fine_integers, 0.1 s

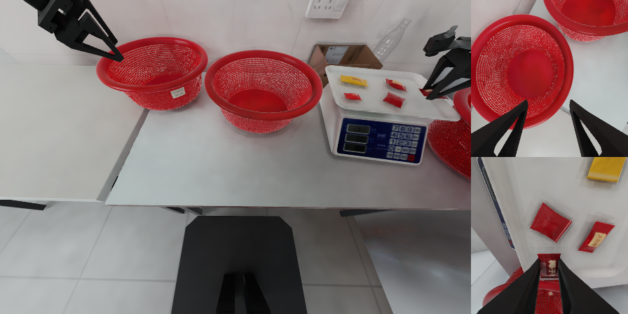R 530 -469 145, 0 0 -100, 97 -24 0, 26. L 585 304 210, 33 -35 -88, -86 -49 -13, 66. Base. Camera 221 25 348, 49 0 -87, 1 -100 1
53004,-46911,14543,24784,19300,-6,2623,58453,30391,21020,25008,-15184,7163,6572,0,0,0

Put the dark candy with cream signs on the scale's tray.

52428,-48245,12576,25081,19036,-114,0,58239,30247,20618,24929,-15772,7131,6501,0,0,0
